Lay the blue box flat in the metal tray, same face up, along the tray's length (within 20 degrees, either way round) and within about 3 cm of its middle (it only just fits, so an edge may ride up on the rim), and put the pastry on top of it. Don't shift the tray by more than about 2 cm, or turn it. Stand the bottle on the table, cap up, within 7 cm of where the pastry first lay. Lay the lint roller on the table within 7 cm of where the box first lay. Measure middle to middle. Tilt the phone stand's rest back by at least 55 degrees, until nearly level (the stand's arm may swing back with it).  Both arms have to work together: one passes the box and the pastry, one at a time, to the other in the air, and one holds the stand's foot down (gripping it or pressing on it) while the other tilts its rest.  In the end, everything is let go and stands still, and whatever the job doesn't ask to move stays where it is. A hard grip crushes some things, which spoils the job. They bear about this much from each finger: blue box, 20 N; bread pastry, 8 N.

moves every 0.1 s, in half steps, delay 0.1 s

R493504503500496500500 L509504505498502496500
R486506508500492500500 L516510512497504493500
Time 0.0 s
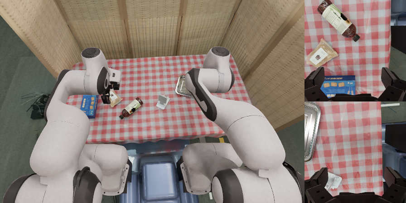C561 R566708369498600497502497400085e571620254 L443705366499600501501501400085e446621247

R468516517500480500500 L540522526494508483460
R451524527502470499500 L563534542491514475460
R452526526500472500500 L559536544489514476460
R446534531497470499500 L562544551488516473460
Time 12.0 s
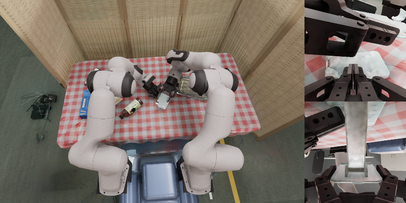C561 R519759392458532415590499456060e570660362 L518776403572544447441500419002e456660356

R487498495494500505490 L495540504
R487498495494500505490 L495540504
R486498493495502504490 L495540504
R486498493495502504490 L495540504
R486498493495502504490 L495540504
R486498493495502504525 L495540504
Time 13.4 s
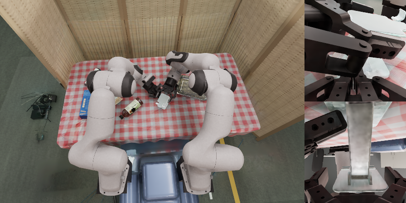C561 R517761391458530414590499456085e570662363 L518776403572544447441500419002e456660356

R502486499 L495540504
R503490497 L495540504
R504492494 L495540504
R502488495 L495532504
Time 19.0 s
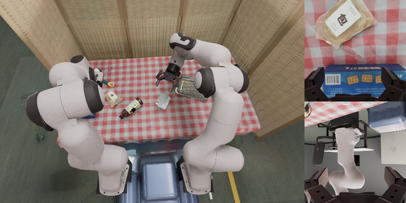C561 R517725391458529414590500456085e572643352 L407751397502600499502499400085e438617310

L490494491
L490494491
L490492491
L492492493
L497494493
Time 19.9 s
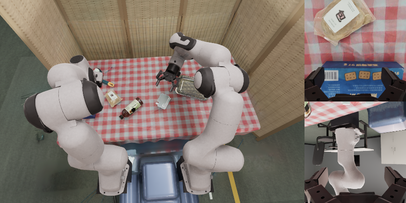C561 R517725391458529414590500456085e572643352 L406750396500600499504499400085e438616308

hold
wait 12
L499514503
L499524503
L499554503
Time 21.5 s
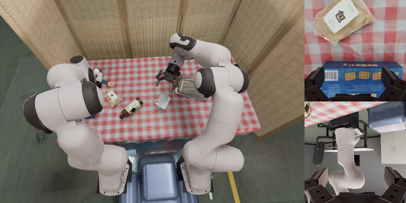C561 R517725391458529414590500456085e572643352 L406750396500600500504500400085e438616308

L501582502
L502578504
L504590505
L503594507
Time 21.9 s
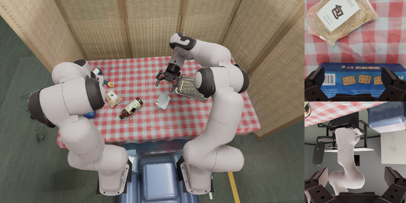C561 R517725391458529414590500455085e572643352 L405758395498600499505500400085e438619314

L501582508
L491580509
L483578510
L465564516503496497500
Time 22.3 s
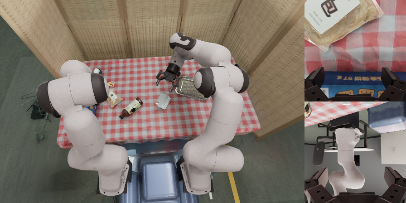C561 R517725391457529414590500455085e572643352 L405770394498600499505499400085e438623323

L452552519503490497500
L433534521503480497500
L421520524502470495500
L409510523502464495500
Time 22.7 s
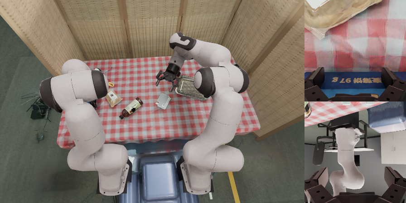C561 R517725391457529414590500455085e572644352 L397776395498600499512500401085e435627329

L405508518500458496500
L404508510500454496500
L406510505500452496500
L410510499500452496500
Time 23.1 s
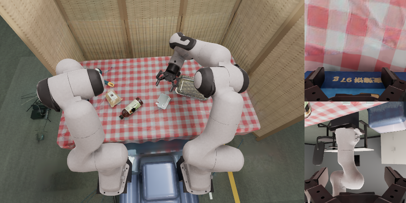C561 R517725391457529414590500455085e572644352 L382776395498600500531501405085e431630332

L410512494499452494500
L412510489499452494500
L412510485500452496500
L418510482500454496500
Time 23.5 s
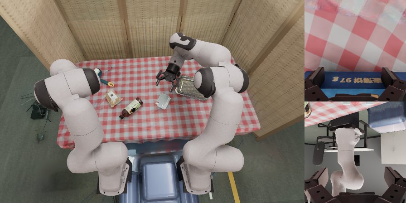C561 R517725391457529414590500455085e572644352 L368776392498600500553501415085e426632333

L426510481500458496500
L446508487502466495500
L463508495502474495500
L484494509501482493500
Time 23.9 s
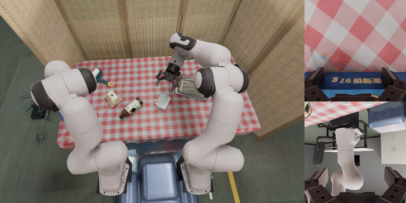C561 R517725391457529414590500455085e572644352 L356776387497600499568501427085e423634334

L502480519501488493500
L509460525501488487500
L511440526503486481500
L508426518503480472500
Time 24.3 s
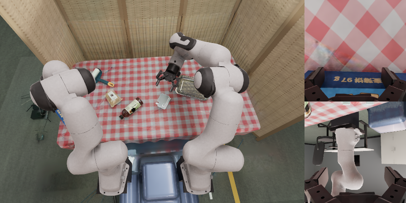C561 R517725391457529414590500455085e572644352 L355774387500600499572499431085e422634333

L503418512503474463500
L495422504506470456500
L489428500507466451500
L479440496508466450500
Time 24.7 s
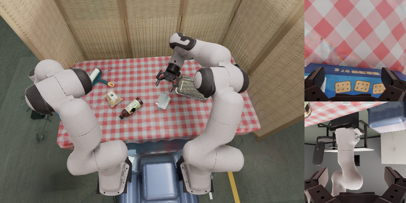C561 R517725391457529414590500455085e572644352 L354764386516599498579486440085e420631330

L474450496508466450500
L471462498508466450500
L465474500507466451500
L460484503507468451500
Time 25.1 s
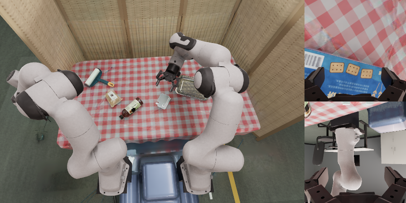C561 R517725391458529414590500456085e572644352 L350756380538592505583468455085e412632326

L457488506507468451500
L456486509508468450500
L454484510508468450500
L454486510510468449500
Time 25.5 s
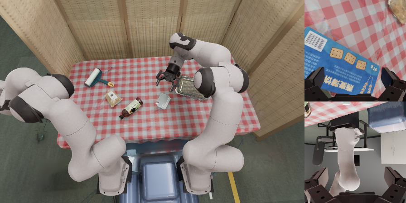C561 R517725391458529414590500456085e572644352 L343753374557581513580448470085e402639326

L451486509510468449500
L450494507513468450500
L450498507513468450500
L450502505513468450500
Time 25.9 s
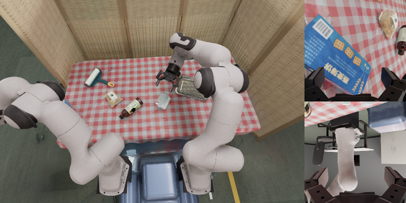C561 R517725391458529414590500456085e572644352 L337752369571566524570430484085e389649323

L449504503513470450500
L447502504514470452500
L444502503514470454500
L448504506514468454500
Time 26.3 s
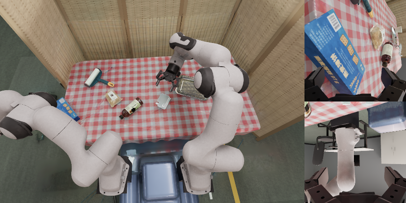C561 R517725391458529414590500456085e572644352 L331754364579548538553415496085e378662317

L452506506516468453500
L465516514516468453500
L471524519516468453500
L481532526517468455500
